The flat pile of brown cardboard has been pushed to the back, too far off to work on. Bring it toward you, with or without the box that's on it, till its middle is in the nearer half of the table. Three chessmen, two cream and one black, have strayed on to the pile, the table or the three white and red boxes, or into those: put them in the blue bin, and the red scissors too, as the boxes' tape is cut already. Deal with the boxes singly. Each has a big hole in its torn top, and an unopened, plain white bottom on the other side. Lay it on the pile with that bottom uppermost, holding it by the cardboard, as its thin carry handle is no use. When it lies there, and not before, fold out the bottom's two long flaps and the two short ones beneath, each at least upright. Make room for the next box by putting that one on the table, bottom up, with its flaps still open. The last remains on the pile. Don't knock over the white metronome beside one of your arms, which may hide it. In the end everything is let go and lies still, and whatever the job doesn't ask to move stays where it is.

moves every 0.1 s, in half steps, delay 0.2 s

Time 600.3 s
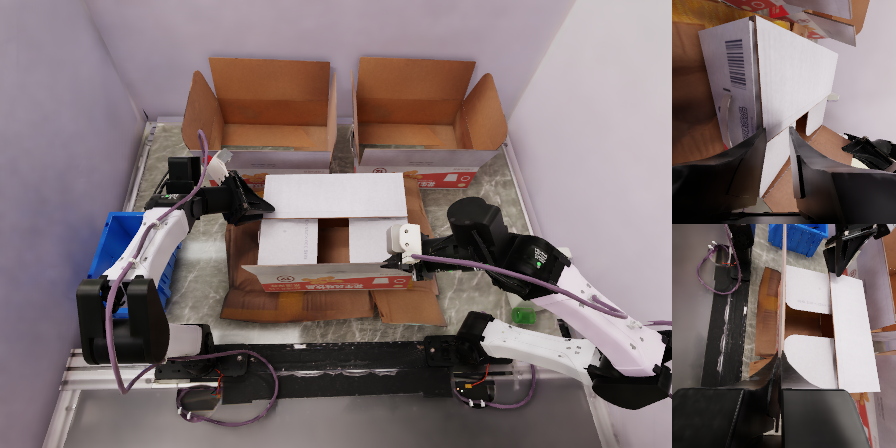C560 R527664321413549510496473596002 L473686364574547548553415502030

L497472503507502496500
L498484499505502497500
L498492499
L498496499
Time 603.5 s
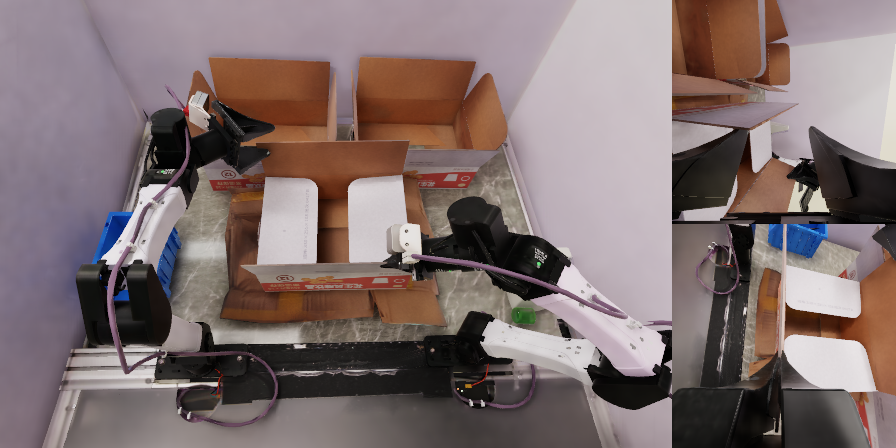C560 R527664321413548510496473596002 L474653387571514569523403496083

L502512544498490499500
L501512538498490499500
L501512532498490499500
L502510528498490499500
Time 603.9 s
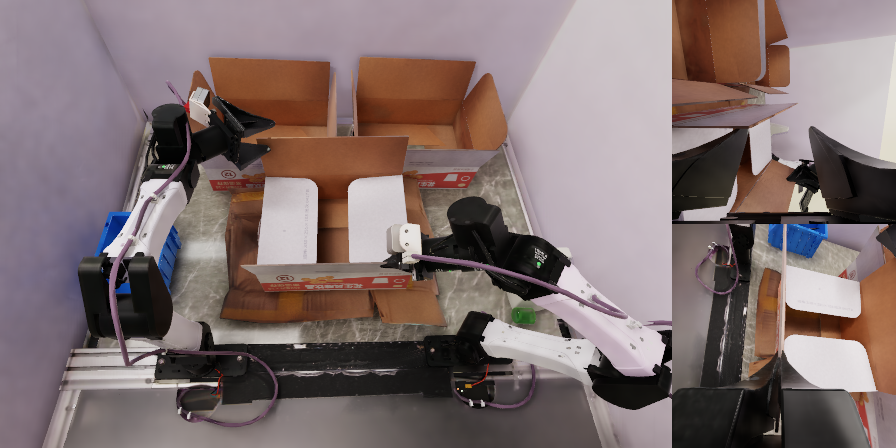C560 R527664321413548510496473596002 L474652390571514569523403496083

L501510525500490500500
L501510525500490500500
L501512525498490501500
L501512523498492501500
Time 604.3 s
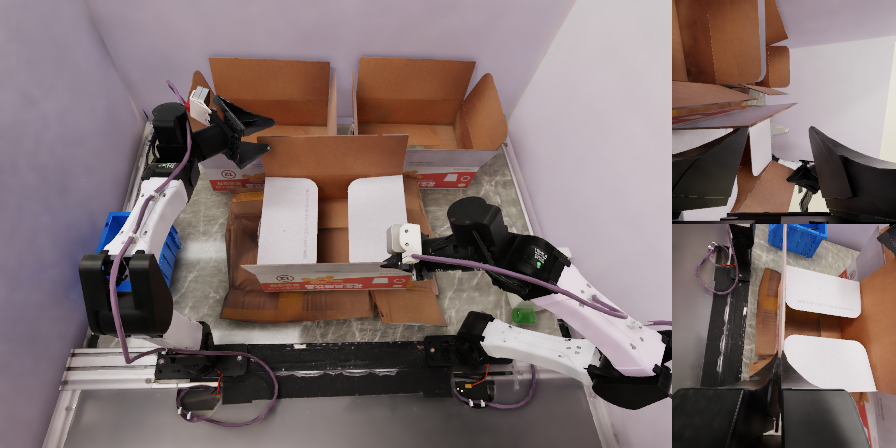C560 R527664321413548510496473596002 L474652391571514569523403496083

L502508515498494499500
L500502508
hold
hold
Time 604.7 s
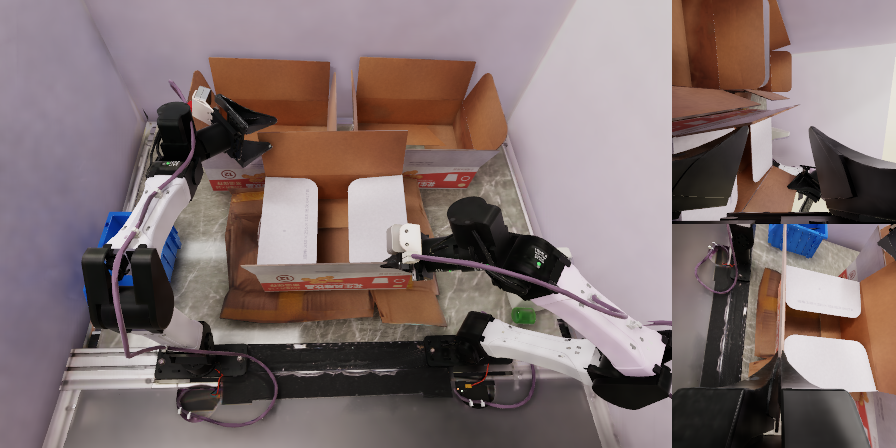C560 R527664321413548510496473596002 L474654394568515572524403498083

hold
L501502496
L501502496
L501504496
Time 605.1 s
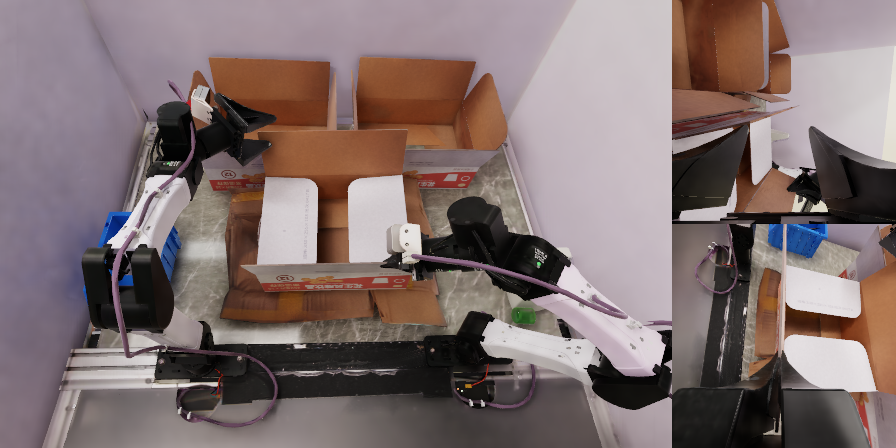C560 R527664321413548510496473596002 L474654394568514572523403497083

L501502496
L501504496
L501504496
L501502496
L489478466499502502500
L476454434
L484462428501500519500
L496478434504498537500
L513512456502496551500
L520538475499492560500
L523550478498490564500
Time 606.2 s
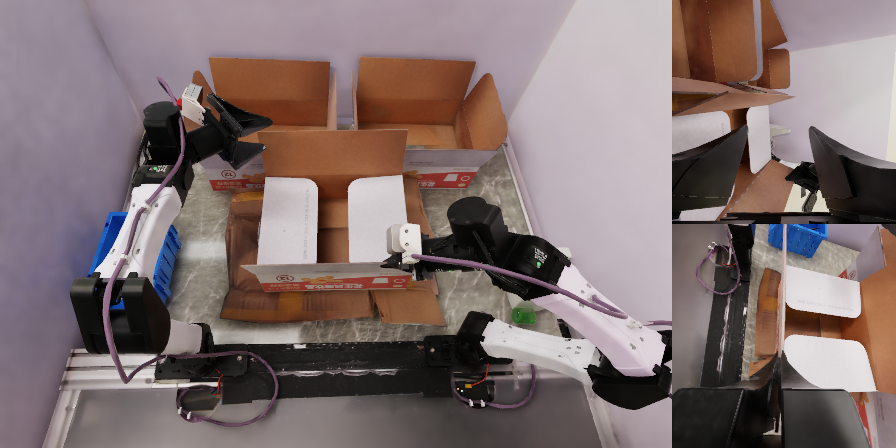C560 R527664321413548510496473596002 L474647385567517572530405494083

L515548477501488567500
L509538478505486568500
L504530478509486567500
L502528480509486567500
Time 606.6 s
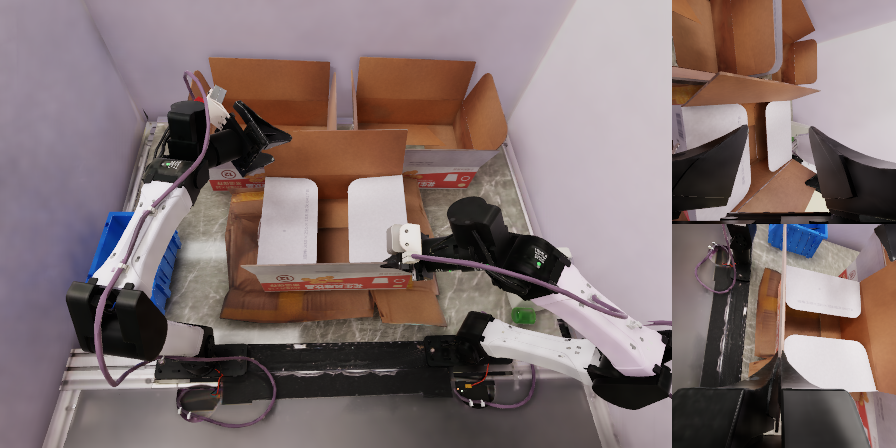C560 R527664321413548510496473596002 L481654382560534572554416495083

L499528481509484567500
L497526482509484567500
L496526484509484569500
L495528488509482569500
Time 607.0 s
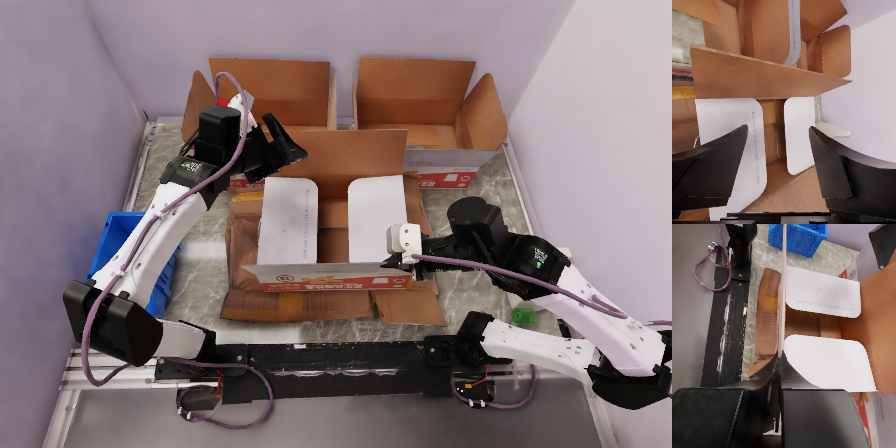C560 R527664321413548510496473596002 L487659378548547574576435492083

L494534492506482571500
L492538491506482571500
L490536493506480571500
L488532490508482571500
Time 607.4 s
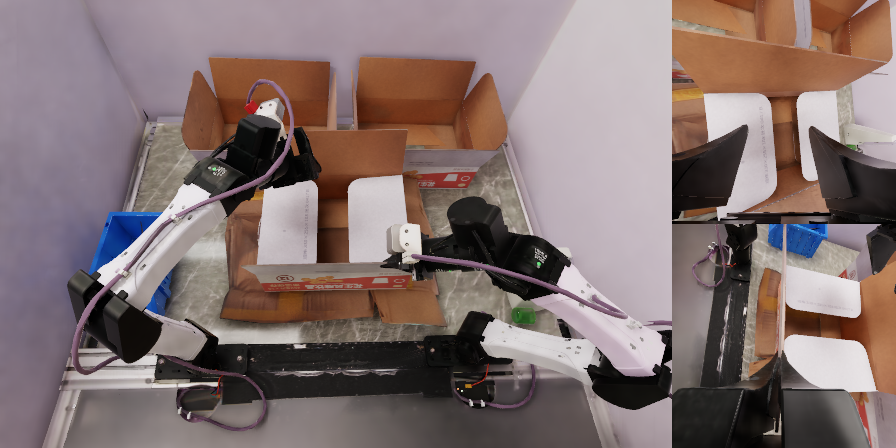C560 R527664321413548510496473596002 L493663374532555577591459491083

L490526491510482572500
L488524490510482572500
L488522490510482572500
L486520490510480572500
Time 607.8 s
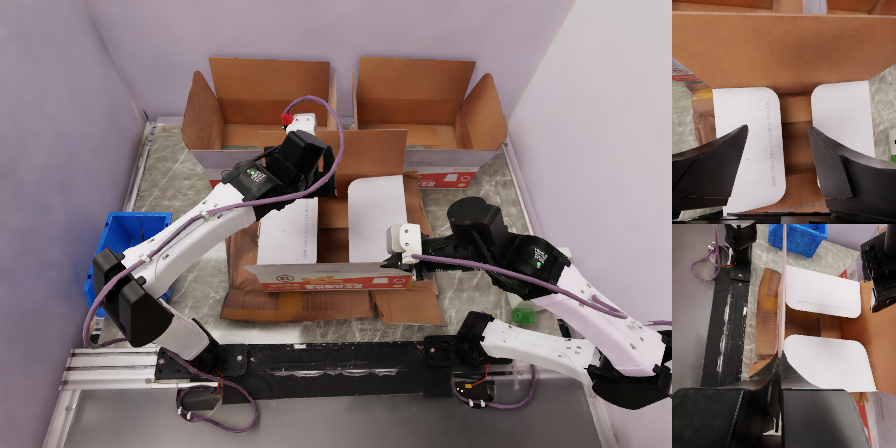C560 R527664321413548510496473596002 L498669371514559580599488492083

L485520487510482572500
L486518485510482572500
L484516483512482572500
L474524488511482562500
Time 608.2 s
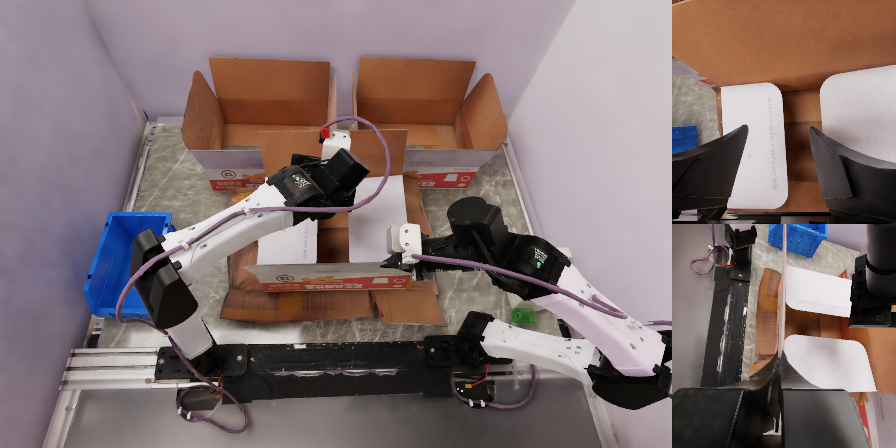C560 R527664321413548510496473596002 L502675369495557582598517494083

L461534491509484553500
L442550498507484540500
L437564502504486530500
L430576504501488525500
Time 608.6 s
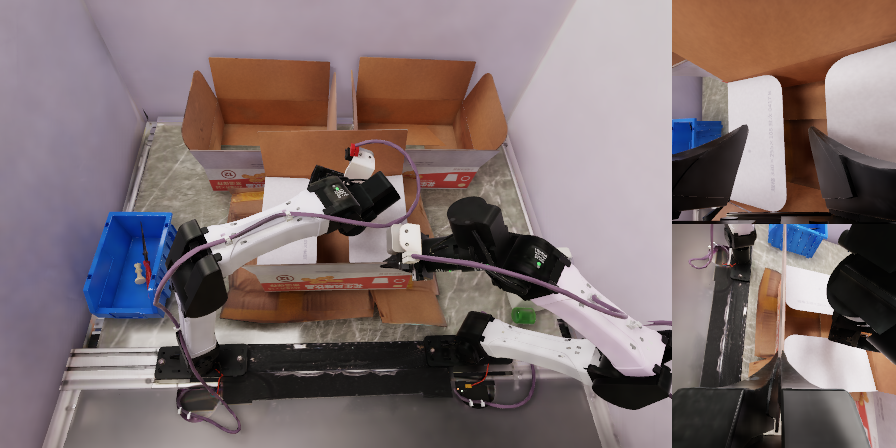C560 R527664321413548510496473596002 L504681367479552583592540498083

L433564507503490518500
L421526512507490511500
L411490511511492505500
L416430509513494500500
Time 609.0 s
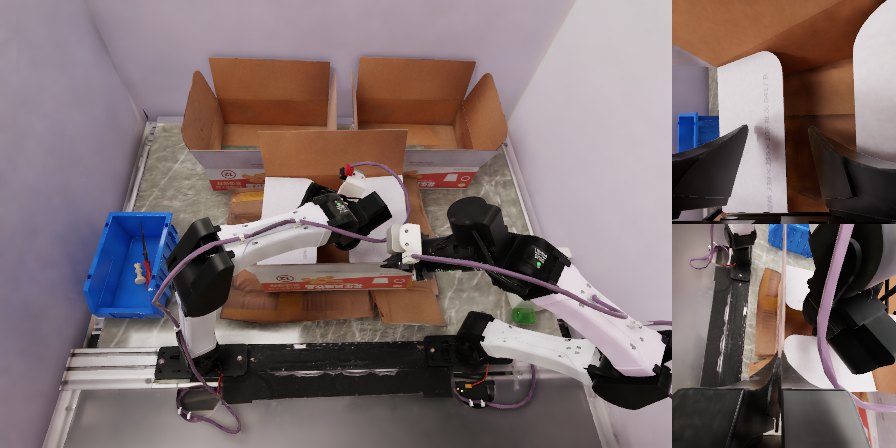C560 R527664321413548510496473596002 L497696365472553580587549498083

L422396502509496498500
L430378498506498493487
L423376494503498490487
L404386493500496479475
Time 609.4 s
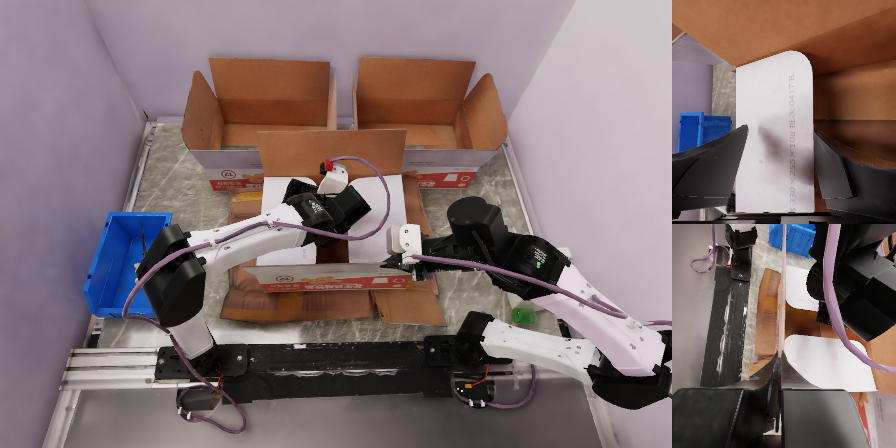C560 R527664321413548510496473596002 L489689366474551582590545501082

L389400488498498470484
L392430485496500463489
L405456482495504459500
L419488484493508458494
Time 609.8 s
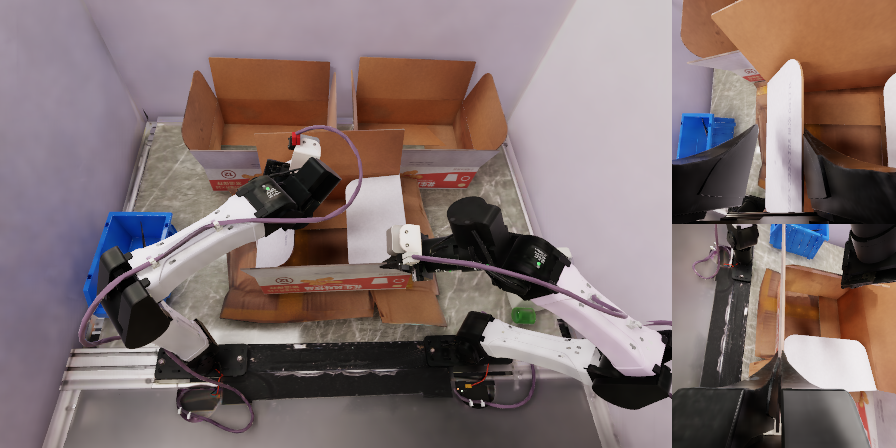C560 R526663321413548509495473596002 L479671366481551584596527505056

L433508488492510456494
L440514493493512452500
L444514492496512449500
L478486489500514456500
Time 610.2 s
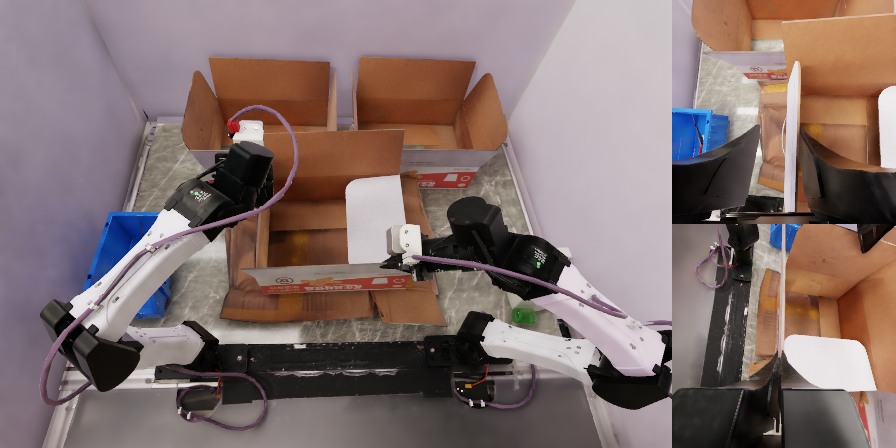C560 R526664321413548509495473596002 L465665365493554584600503506051

L513456485506514466500
L526428455518512480500
L516408425531504488500
L502432401538496492500
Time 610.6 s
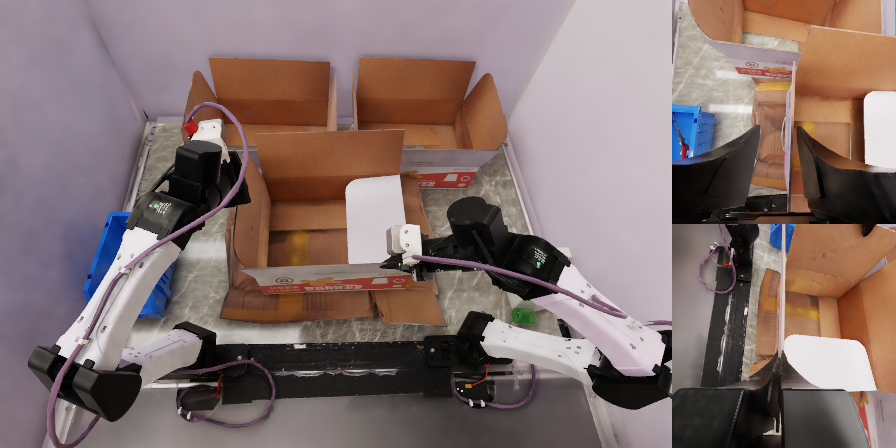C560 R526664321413548509495473596002 L459663363506553584598483504051

L489464395538488497500
L479510410531480501500
L475532449517476505500
L477542487509472505500
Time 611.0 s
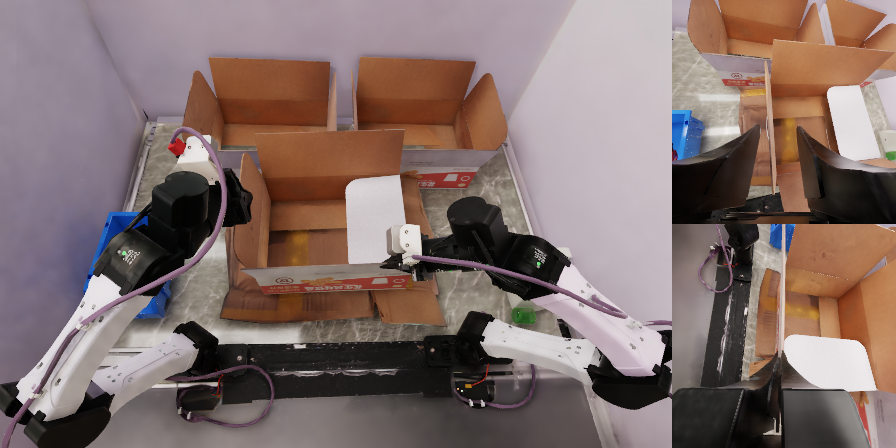C560 R526664321413548509495473596002 L464651347517533593596475491051

L477546508505472506500
L480550511503476503500
L488534507503484503500
L489524507504488501500
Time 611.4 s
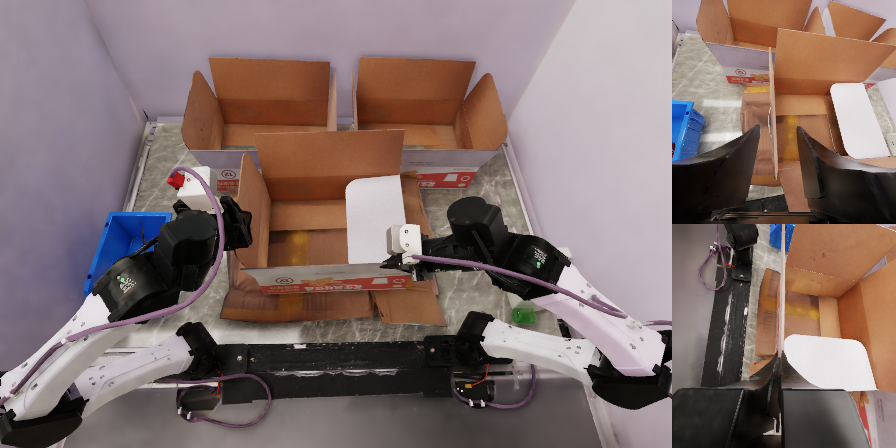C560 R526664321413548510495473596002 L463657342512529595597477495051

L492522506502490501500
L492528506502490501500
L494530505501492502500
L494526505501492502500
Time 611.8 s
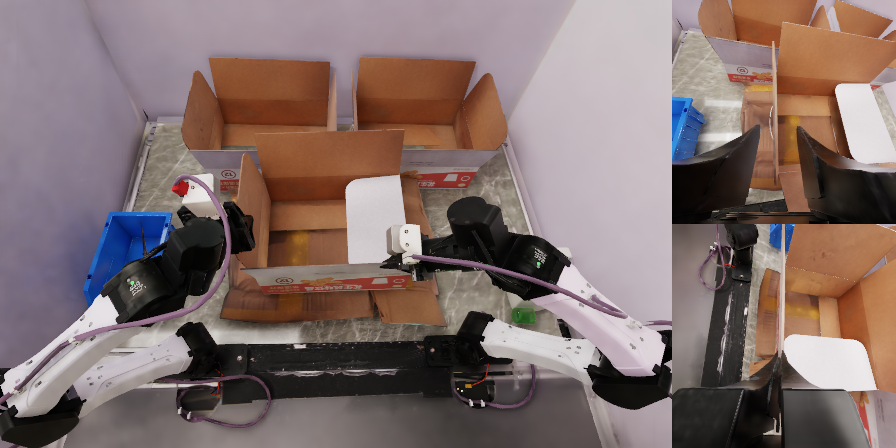C560 R526664321413548510496473596002 L463661343509528596597477497051

L494524505501492502500
L494524505499492502500
L493522504499492502500
L491516503499492502460
